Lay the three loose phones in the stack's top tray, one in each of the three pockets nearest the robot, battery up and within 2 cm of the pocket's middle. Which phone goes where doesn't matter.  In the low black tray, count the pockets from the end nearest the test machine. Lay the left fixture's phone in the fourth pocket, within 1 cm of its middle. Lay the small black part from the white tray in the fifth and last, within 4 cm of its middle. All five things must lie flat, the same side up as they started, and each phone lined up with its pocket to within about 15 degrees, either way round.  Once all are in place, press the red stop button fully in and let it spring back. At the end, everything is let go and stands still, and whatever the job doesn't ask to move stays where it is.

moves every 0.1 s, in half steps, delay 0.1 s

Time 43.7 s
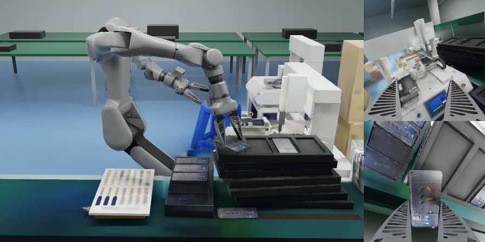C519 R557655621528593476590483540071e452568622 L536653765588534468457528414119e420593864

R604506587502544489490
R599508585502542489490
R592510583505540490490
R570510564504530492490
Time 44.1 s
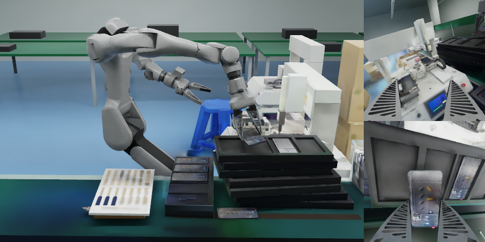C519 R577655636527591470596474510071e471571638 L536653765588534468457528414119e420593864

R548510550502520495490e550516584
R523508528501510497490e525502546
R512496509
R504494499
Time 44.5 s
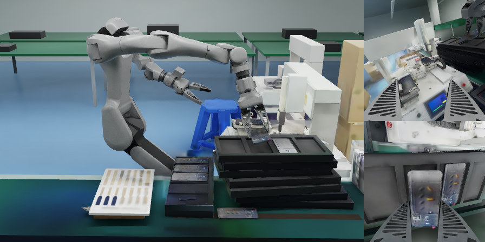C519 R583657643527591469596473502071e479575649 L536653765588534468457528414119e420593864

R501496497
R501498497
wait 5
R501520497498500501490
R501540497496500501490
R497548499
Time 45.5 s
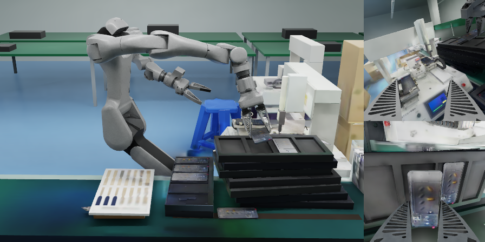C519 R584659642527591468596472502071e479576650 L536653765588534468457528414119e420593864

R498540501
R500526500
R499518503
R499510504e501490504
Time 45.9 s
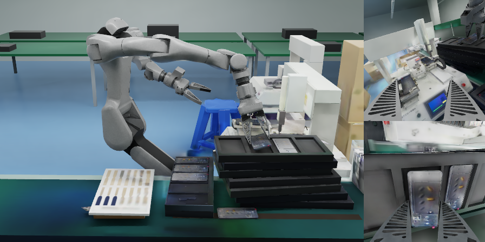C519 R584665643526591467596473501071e480578651 L536653765588534468457528414119e420593864

R498506507e502486506
R504494511
R503498509502498499490
R499504504506498500490
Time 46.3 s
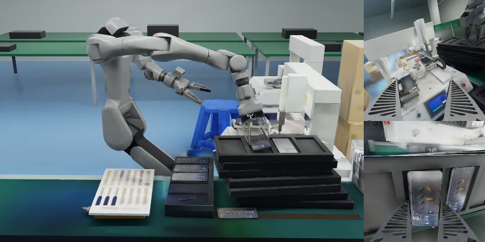C519 R583666644526591467596473502071e480577652 L536653765588534468457528414119e420593864

R499506504511500500490
R501506504511500500490
R501508504511500500490
R498508505506498500514
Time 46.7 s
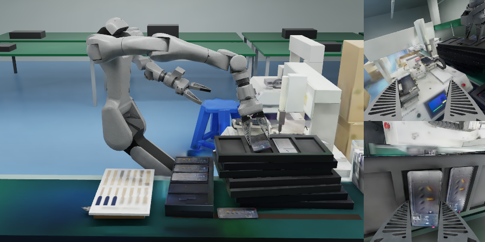C519 R584666644527593473596472500072e479577650 L536653765588534468457528414119e420593864

R499504503e499494496
R499502504
R497502503501500502492
R495504504501500502490
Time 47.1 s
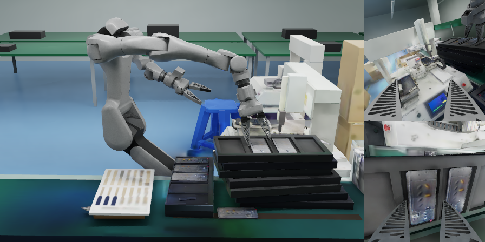C519 R584666644527593473596472500079e479577650 L536653765588534468457528414119e420593864

R498504505501500502494
R499502503
hold
hold
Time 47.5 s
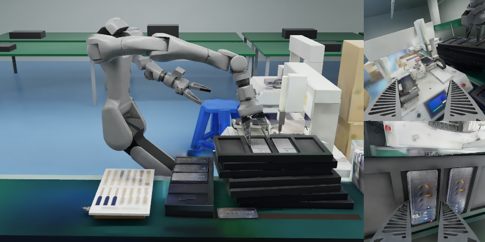C519 R584666644526593474596473500072e479577650 L536653765588534468457528414119e420593864

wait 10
R500502500500500500506
R500502500500500500506
hold
hold
